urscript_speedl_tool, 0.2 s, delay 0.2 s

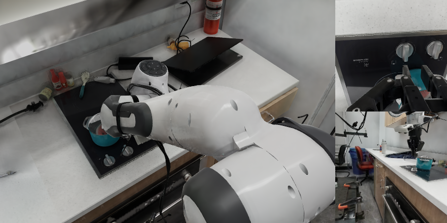R -122 764 584, -26 96 12, -81 -14 -57, 24. Camera 1077, 0 74 67, 100 0 0

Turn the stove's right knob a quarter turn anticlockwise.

speedl(in_tool([-0.001, -0.004, 0.072, 0.00, 0.00, 0.00]), a=5)
rq_move(186)
